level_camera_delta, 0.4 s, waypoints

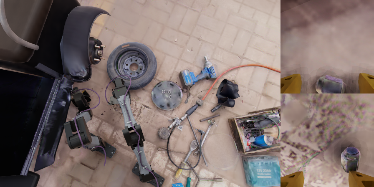R -109 1263 200, 4 99 -10, -4 10 99, 42. L -428 1273 257, -45 64 62, 81 1 58, 55. Camera 1295, -1 98 21, 100 1 0

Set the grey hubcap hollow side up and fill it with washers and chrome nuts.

R493521520508499504501 L504505496500503499499
